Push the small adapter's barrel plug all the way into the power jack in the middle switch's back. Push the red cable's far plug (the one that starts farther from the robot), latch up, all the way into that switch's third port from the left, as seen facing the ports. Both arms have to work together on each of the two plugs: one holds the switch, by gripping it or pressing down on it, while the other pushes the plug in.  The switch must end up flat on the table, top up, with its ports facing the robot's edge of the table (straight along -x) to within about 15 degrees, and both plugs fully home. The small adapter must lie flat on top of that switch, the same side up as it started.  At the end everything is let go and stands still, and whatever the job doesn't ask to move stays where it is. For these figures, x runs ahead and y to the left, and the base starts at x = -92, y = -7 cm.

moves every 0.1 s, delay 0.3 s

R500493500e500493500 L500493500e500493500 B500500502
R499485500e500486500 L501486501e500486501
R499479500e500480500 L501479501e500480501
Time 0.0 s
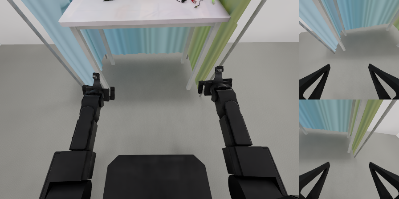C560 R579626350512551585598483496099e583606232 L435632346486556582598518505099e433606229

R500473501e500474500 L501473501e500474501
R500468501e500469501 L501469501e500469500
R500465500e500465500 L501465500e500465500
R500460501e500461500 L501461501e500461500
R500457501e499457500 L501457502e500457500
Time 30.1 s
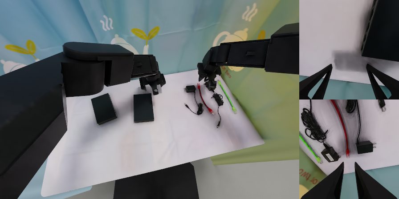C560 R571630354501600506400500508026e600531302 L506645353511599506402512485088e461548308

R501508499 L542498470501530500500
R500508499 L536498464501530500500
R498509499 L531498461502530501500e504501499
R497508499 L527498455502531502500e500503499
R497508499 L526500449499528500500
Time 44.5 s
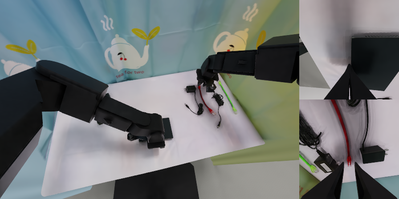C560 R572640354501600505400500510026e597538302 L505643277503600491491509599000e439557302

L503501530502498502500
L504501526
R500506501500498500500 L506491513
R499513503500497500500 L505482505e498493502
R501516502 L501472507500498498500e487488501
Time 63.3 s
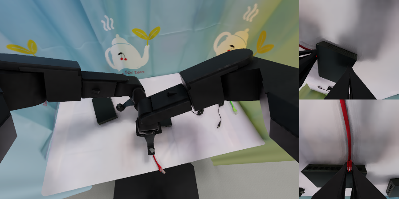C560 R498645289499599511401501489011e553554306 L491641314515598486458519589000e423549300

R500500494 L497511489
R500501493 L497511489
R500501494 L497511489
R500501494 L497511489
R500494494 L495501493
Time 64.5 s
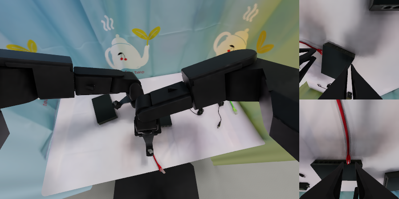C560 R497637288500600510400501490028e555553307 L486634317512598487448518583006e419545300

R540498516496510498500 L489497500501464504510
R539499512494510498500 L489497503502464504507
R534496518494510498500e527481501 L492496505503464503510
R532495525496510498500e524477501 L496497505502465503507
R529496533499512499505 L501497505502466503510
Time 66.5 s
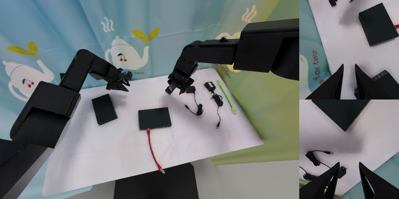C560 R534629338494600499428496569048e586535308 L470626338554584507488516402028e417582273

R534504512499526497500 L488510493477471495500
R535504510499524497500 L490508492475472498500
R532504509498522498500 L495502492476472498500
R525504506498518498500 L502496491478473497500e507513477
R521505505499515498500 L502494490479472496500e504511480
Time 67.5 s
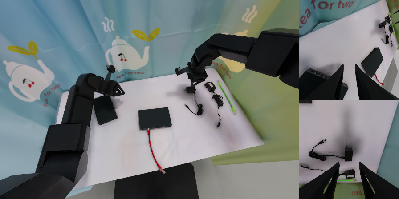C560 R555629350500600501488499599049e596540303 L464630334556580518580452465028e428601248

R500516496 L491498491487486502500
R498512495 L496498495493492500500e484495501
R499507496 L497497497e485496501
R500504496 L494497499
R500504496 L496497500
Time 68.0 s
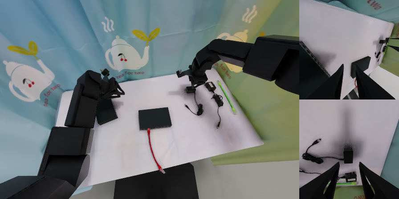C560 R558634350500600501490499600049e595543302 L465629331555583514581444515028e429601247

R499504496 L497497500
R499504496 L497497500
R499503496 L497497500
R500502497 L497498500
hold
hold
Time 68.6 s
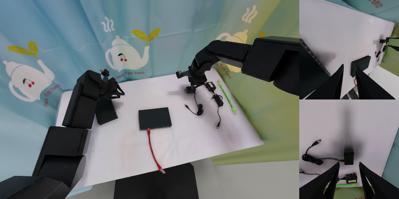C560 R557635350500600500490500600049e595544302 L464628331554583514582444515028e426600247

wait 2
R500507500
R500515501
R500519499
R501518499
R503515500
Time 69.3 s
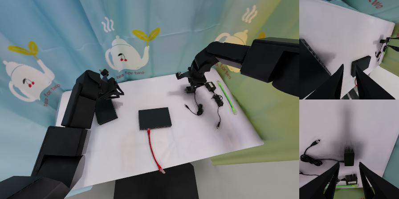C560 R557637350500600501489499599049e594545302 L464628331554583514582445515028e426600247

R503514501
R502508500499501499494
R502502500499500499494
R501498501500500500488
R502497502501501500488
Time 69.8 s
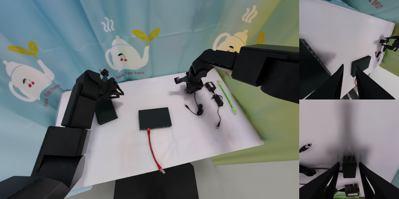C560 R557646349500600500489500599048e589549303 L464628331554583514582445515028e426600247

R502497502500501500488
R501497501500500500488
R501497502500500500488
R501497502500501501494
R501497502501501500494
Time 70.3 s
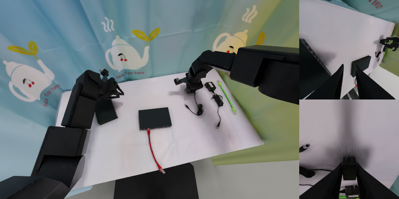C560 R557647349501600499489501599030e587549303 L464628331554583514582445515028e426600247

R501486501501500500494
R498474500500500501504
R491470500500489502500
R485470504501478502500
R475478501501469502500
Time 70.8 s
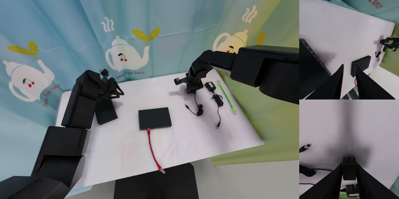C560 R558645348502600498490502599030e588548303 L464628331554583514582445515028e426600247

R468487496501464502500
R463491491499463502500e477485511
R466492490499463501500
R467492492499465502500
R471491493500463501500
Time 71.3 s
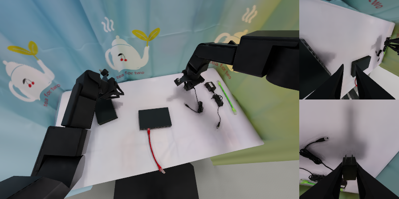C560 R551637348499600498448501586030e586540306 L464628331554583514582445515028e426600247

R472492493501463501500
R473494492501463501500
R475496490500463501500
R475496491500464501500e488495502
R476496493500465501500e492499501
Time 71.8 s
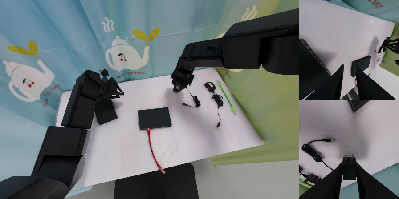C560 R537636345497600497408499539030e575533311 L464628331554583514582445515028e426600247

R471498490499467504500
R473502488500465502500
R474500489500464502500
R475494496502465503500e496503500
R478493501503466503500e500506499
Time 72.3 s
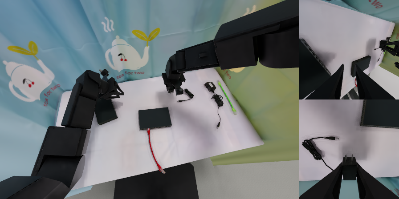C560 R526636342496600496403495476030e568531312 L464628331554583514582445515028e426600247

R472497494500469507500
R480504493501468503500
R478502494501468502500
R476499496502467503500e489510499
R473498495503467502500e489512498
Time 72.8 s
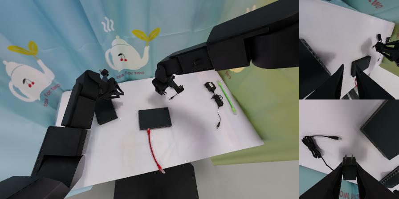C560 R513635339493600495438492422030e564532312 L464628331554583514582445515028e426600247

R466500489501471504500
R466501484504467501500
R464499480504466501500
R474499473504472500500e490507498
R483497471505478499500e503510498
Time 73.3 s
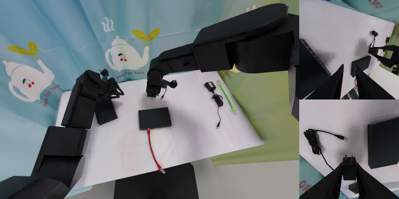C560 R501636334493600494496494400030e556535312 L464628331554583514582445515028e426600247

R490500450499489501500
R501506434498493497500
R506505438497495498500
R507504448497495499500e519517496
R504505469499497500500e514517496
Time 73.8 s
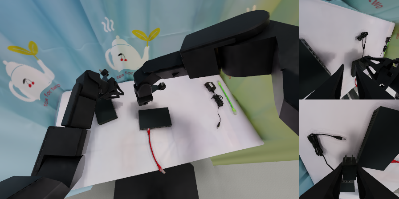C560 R492636322498600502532503405030e550537311 L464628331554583514582445515028e426600247

R500507480497500502500
R499507492
R499507497
R500506497
R501504498
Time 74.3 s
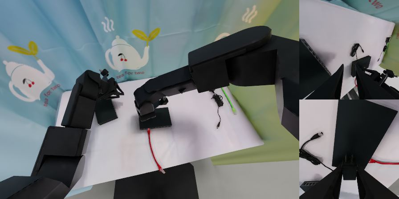C560 R494639305500600500536500407030e556543310 L464628331554583514582445515028e426600247

hold
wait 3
R500500499500500500490
R500499499
R500499499500500500521 Le490494502
R500499499500500500521 Le490494502
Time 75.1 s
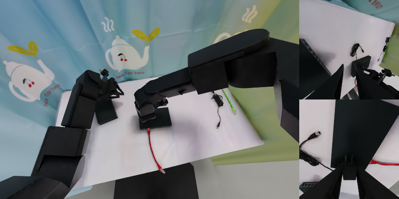C560 R494641305499600500535500407030e556545310 L464628331554583514582445515028e426600247

R500498499500500500517 L497499500
R500497501 L501497502
R500496501 L503497502
R500496502 L501497502
R499496502 L501497501
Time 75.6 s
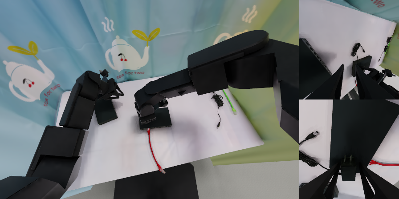C560 R494641304499600500535500406049e556545310 L463629330553584513582445515028e423599247

R499486501 L502497501
R500475501 L502498501
R499470500501503503496 Le485490504
R500472501502506506500 Le480488505
R503484493502510510486 L503501500499498508500
R504492490503513512489 L519497506498492507500
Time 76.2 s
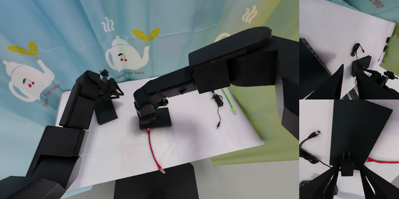C560 R494637304500600501535501406049e557544310 L465629330555582514581443516028e423599248

R505498485502513513484 L547497503496491505500e517497526
R504502480501513513491 L560499502495490506500e524495534
R503501481501513513484e519511493 L557499501495492510500
R502499483502513513490e514506495 L557499503494490510500
R506500485503512510487 L559502500493490508500
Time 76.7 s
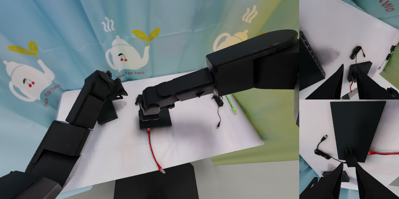C560 R495632304483598511512513402027e570545309 L470631331541590515584456532028e425597253

R506501488503513511494 L554506500492490509500e540484542
R506510484499510508492e507513493 L542510498493492508500e531482536
R503513484498506506500e497506498 L528510501495494509500
R502513493 L516515498496496505500
R498512497 L509519496497499503500
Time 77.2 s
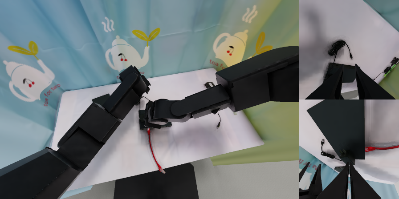C560 R497633301467591524483520403001e577552305 L494630332523596513581474553028e442594270

R497512499 L502521494497499501500
R501514498e489500502 L500522494497499500500
R501510498e489497503 L502525489496499500500
R500505500 L503525488496499500500e503504493
R499501506 L503518489497499500500e500501496
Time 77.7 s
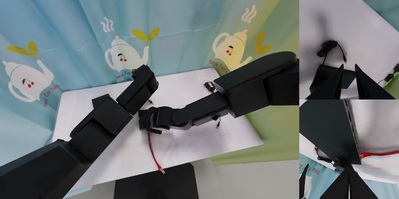C560 R497639298464590525479518404000e576555304 L499634336516598513580479556028e450592275

R500501506 L500511492
R500503506 L500508491
R500504506 L500508491497500501500
R501506505e493497502 L500508491497500501500
R501508505e492498502 L500508491
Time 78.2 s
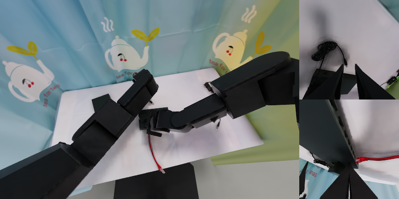C560 R497641296464590524480517404000e574555304 L500639335517598513580479557028e451594273

R503510503 L499506494
R505512504 L500504495
R506512503 L499503497
R506512503500501497500
R507512503500501497500
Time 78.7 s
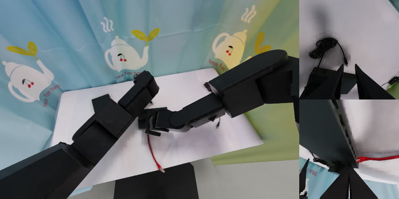C560 R496641297462589524480518404000e573555305 L500641333517598511580480557028e451594273

R507512503500501497500
R507512502500501496500
R507512502500501496500
R507511503500501497500
R507511503500501497500
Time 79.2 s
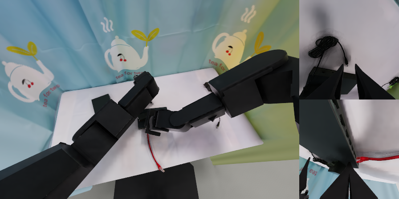C560 R495641297461589524481518404000e572555305 L500641333517598510580481557028e451594273

R508512502500501497500
R508512502500501497500
R508512502500501496500
R508512502500501496500
R508512502500501497500
R508512502500501497500 L498504500500495500500
R508512502500501496500 L497509500500489501500
R508512502500501496500 L499512498498490499500
R508511502500501497500 L509508498499494497500
R508511502500501497500 L507505501500497498500
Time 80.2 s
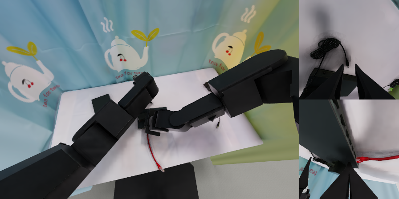C560 R495641297461589524481518404000e572555305 L498643333514598512578482560028e451594272

R508512502500501497500 L507507500
R508512502500501497500 L506504500
R509512502500502496500 L506502499
R508512502500502497500 L506502498
R508512501500501497500 L506502498
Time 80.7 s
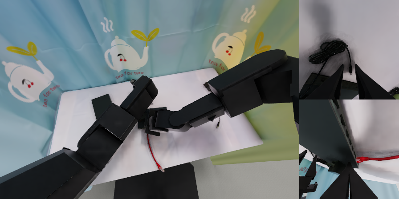C560 R495642297461589524481518404000e572555305 L497647333513598512572482567029e454597269

R508512501500501497500 L506502498
R509512502499501497500 L506502498
R508512501499501497500 L506502498
R509512502500502497500 L506502498
R508511502500502497500 L506502498
R508512501500502497500 L506502498
R508512501500501497500 L506502498
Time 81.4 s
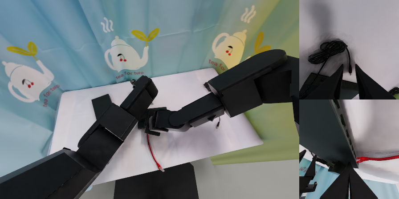C560 R495642297461589524481518403000e572555305 L497648333514598512572482567030e455597269

R509512501499501497500 L506502498
R509512501499502496500 L506502498
R509511501500502496500 L507502496
R509511501500501497500 L508502495
R508512501499501497500 L508502495499500499470
R508512500499501497500 L508502495499500499470
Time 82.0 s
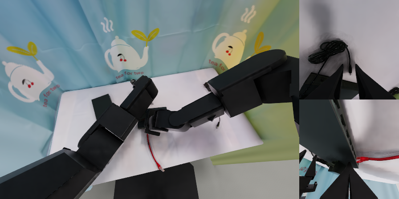C560 R495642297461589525481518404000e572555305 L497648333514598512572482567030e455597269

R508511501500501497500 L508500496500501499484e506501498
R509511501500501497500 L507500496499501499495
R508511501499501497500 L507500496500500499495
R508512500499501497500 L507499497500500499495
R508511501500501497500 L507499497
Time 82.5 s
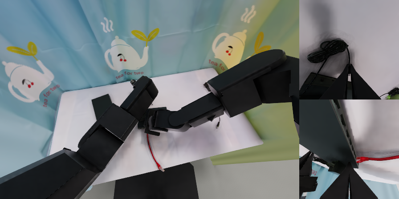C560 R495642297462589525481519404000e572555305 L497648333513598512572482567005e455597268

R508511501500502497500 L507499497
R508511501499502497500 L507499497
R509512500499501497500 L504500499
R508511501499501497500
R508511500500501497500
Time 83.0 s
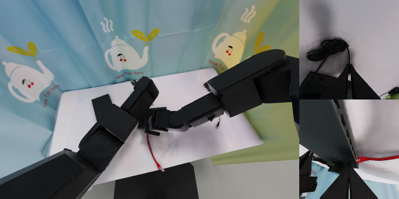C560 R495642297462589525481519404000e572555305 L499648332514598512572482567005e455597268

R508511501500501497500
R508512500499501497500
R508512500499502497500
R508511501500502497500
R509511501500501497500
R509512500499501497500
R508512500499501497500
R508511500499501497500
R508511500499501497500 L498493501500502500495
R508511500500501497500 L497486501
R508511500500501497500 L491484507503510500495
R508511500499501497500 L483486513505516500495
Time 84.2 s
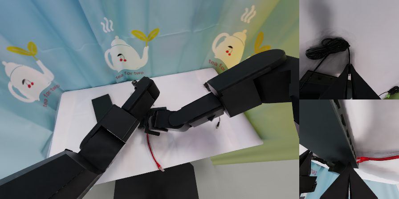C560 R495642298462589525481519404000e572555305 L500648331515598511572482567005e455597268

R509512500499501497500 L476487517506517501495
R508511500499501497500 L479487517506518500495
R508511500499501497500 L483486514506518499495
R508511500500501497500 L482487514505518500495
R508511501500501497500 L481487514505518500495
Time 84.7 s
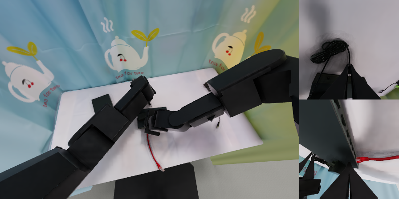C560 R495642298462589525481519404000e572555305 L497647331519598507584480550005e447595270

R508511500499501497500 L481487515505517500495
R509512500499502497500 L482489512505515500495
R508511500499501497500 L484490510504514500495e474482512
R508511500499501497500 L490491504503508500495e479485510
R508511500500501497500 L489491504504503503495
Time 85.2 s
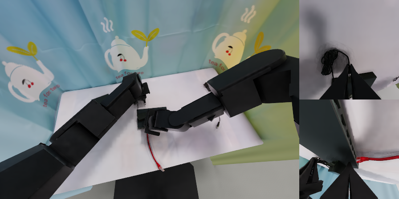C560 R495642298462589525481519404000e572555305 L491645334524597504595475520005e436591272

R508511500500501497500 L496492499503501501495
R508511500499501497500 L500494496503501500495
R508512500499501497500 L498495498
R508511501500502497500 L496498497e492496501
R508511501500501497500 L494498499e492495502
